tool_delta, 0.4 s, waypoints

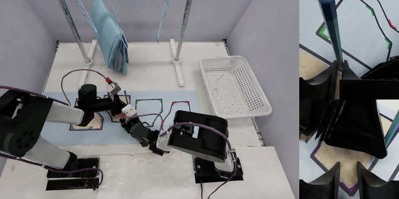R -107 670 234, -64 25 73, 75 0 66, 24. L -92 650 279, 88 34 33, 45 -37 -81, 7. Camera 692, 2 90 44, 100 -3 0

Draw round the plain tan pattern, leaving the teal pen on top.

R527496499501507505501 L524500501499504507493
